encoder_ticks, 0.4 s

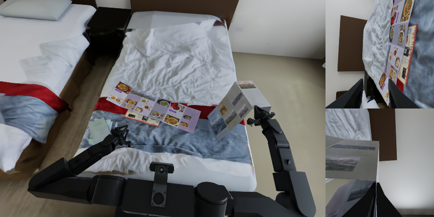R joints -46 82 37 -89 0 14 -12, 508 -495 368, 96 28 -6, 9 -9 99, 1. L joints 4 -70 -21 131 -11 -12 -21, 380 238 207, 86 -44 -25, -30 -4 -95, 35. Camera -101 -2 1152, 57 3 -82, 9 -100 3
1524,2983,2471,1038,2047,2204,1910,1,2099,1249,1812,3537,1925,1913,1805,35

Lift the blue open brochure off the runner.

1461,3008,2422,911,1878,2334,1899,0,2194,1272,1794,3473,1816,1904,2067,42
